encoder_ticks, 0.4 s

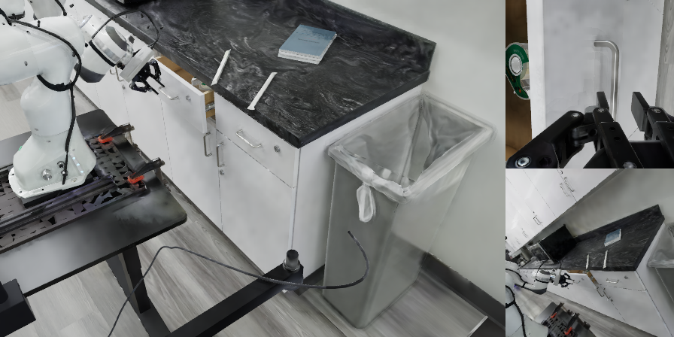R joints 95 56 -43 -133 -14 185 -10, 429 347 -100, 56 -12 -82, -83 -7 -56, 29. Camera -127 -1060 762, 43 63 -65, 82 -57 0
3131,2685,1561,536,1892,4155,1936,29

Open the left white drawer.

3131,2687,1559,538,1887,4156,1944,30
